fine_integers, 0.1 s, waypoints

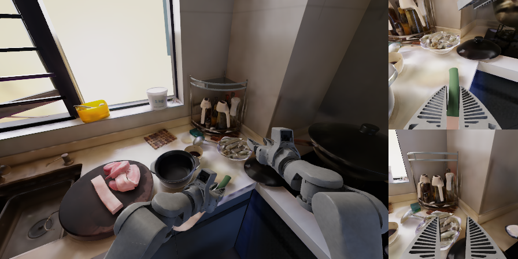R 571 -240 178, 94 0 -34, 0 -100 0, 59. L 448 -77 34, 63 -51 -58, -63 -78 0, 26. Base. Camera 48 24 582, 83 0 -55, 0 -100 0
57138,-24019,17806,25735,15,17985,5932,44796,-7651,3376,24043,-8565,12400,2640,0,0,0

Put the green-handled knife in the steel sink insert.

57131,-24087,17710,25855,-9,17817,5918,45040,-6827,4865,24043,-8565,12400,0,-128,15,5
